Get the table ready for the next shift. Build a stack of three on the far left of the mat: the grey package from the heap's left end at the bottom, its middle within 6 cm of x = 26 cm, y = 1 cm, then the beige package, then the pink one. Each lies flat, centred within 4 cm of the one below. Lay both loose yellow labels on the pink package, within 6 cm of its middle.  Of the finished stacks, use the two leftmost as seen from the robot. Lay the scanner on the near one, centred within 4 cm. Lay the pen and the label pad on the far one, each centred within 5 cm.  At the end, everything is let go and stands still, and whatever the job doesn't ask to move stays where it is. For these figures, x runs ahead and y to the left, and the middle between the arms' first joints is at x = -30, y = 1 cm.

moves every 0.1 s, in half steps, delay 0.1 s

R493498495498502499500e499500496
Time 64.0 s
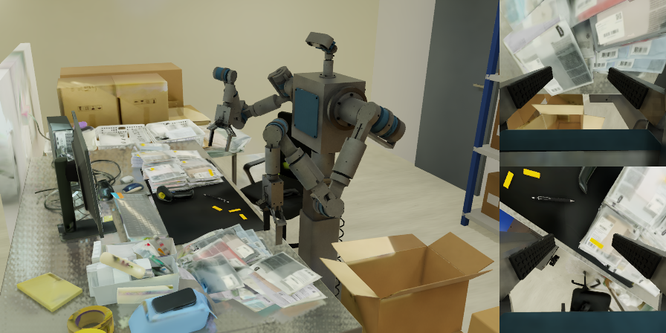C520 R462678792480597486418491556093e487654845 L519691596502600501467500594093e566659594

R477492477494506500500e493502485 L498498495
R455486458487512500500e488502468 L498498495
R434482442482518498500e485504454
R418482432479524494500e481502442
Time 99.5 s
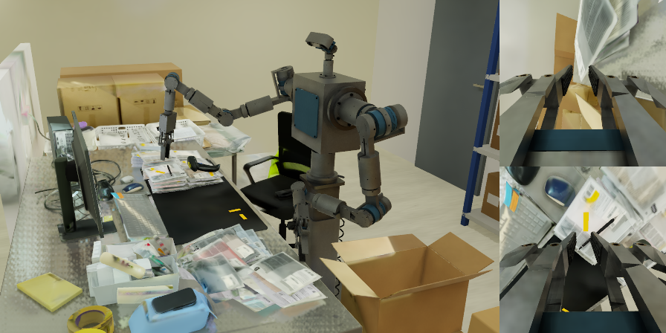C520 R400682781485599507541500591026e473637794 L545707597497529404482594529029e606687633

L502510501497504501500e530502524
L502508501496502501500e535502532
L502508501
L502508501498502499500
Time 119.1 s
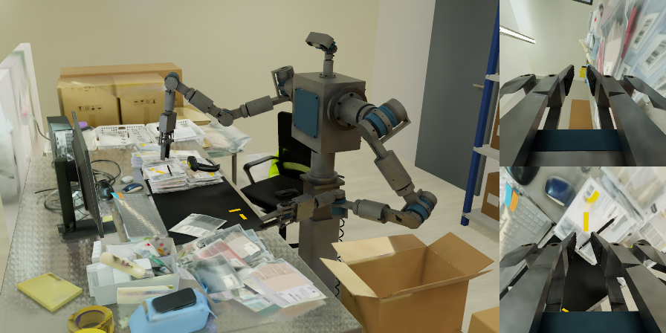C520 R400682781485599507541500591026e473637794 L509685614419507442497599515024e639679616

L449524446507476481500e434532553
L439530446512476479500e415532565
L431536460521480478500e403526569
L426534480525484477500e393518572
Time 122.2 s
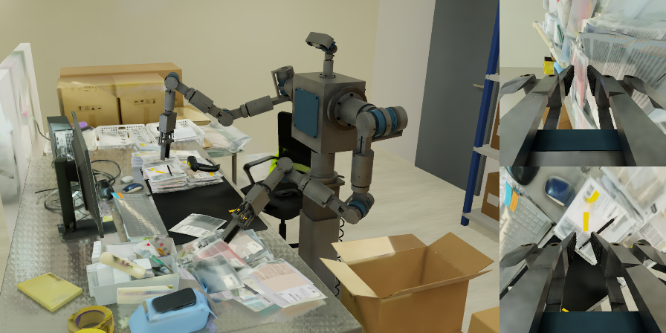C520 R400682781485599507541500591026e473637794 L479698613440553440528584546024e595686638

L508486503
L500472494
L510480497
L522494504
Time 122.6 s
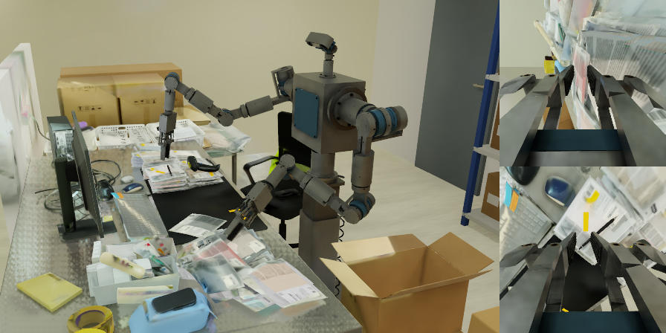C520 R400682781485599507541500591026e473637794 L481695613441554440529584546024e596686638

L528500506
L528500506
L528500506
L526500505
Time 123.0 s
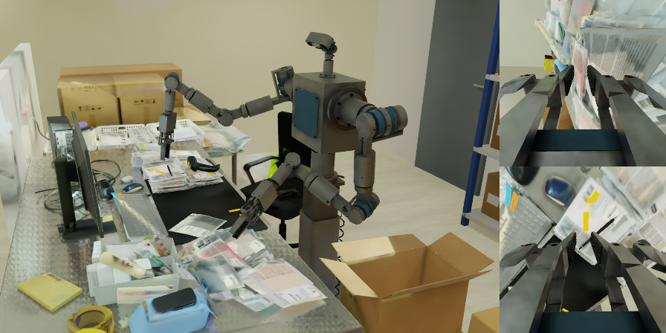C520 R400682781485599507541500591026e473637794 L486694615440554440529584547024e600686639

L538484507488500510500
L552466510477502522500
L558464510475504523500e610500497
L556464510475504523500e612494508
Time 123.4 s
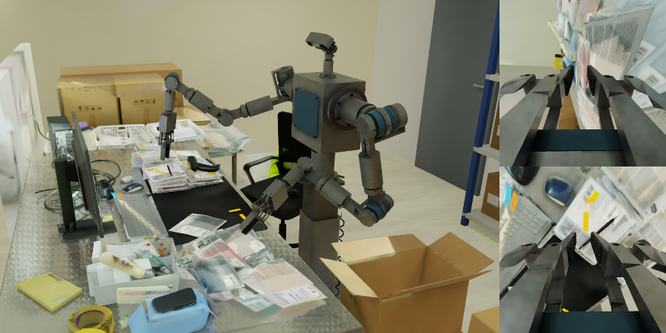C520 R400682781485599507541500591026e473637794 L496690616435540436520591537024e611687635

L557466512475502523500
L557464512475502523500
L531478507485502512500e549490494
L508496501e525494513
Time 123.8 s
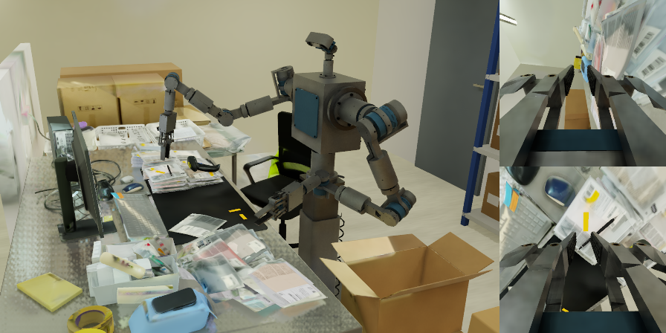C520 R400682781485599507541500591026e473637794 L507682618429517432504598521024e628685633

hold
hold
hold
L499520502500506500500e518494481
L504570508505520498500e551480440
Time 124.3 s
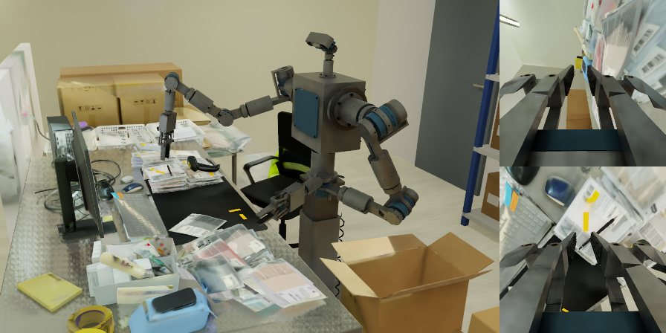C520 R400682781485599507541500591026e473637794 L507682618429517432504598520024e631685634

L513606511510530495500e572464411
L518588509508526495500e558466427
L511540504502512494500e526484469
L502508501
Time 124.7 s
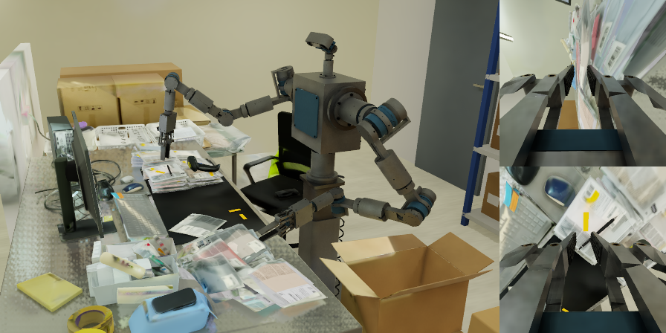C520 R400682781485599507541500591026e473637794 L510700620419522446510596524024e643679620

hold
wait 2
L481506489e487504495
L446514466e462510486
L440512459e457512483
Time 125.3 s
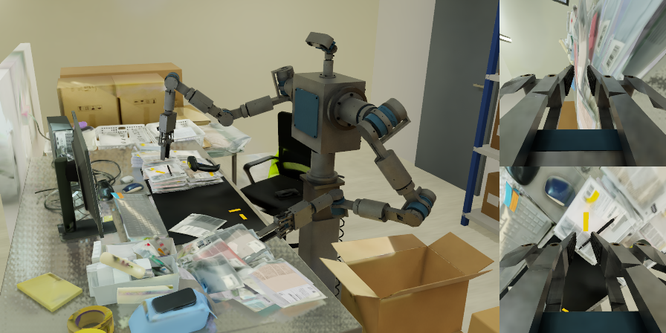C520 R400682781485599507541500591026e473637794 L507701618418523447511596525024e642679619

L470504478e477506492
L493500495
hold
hold
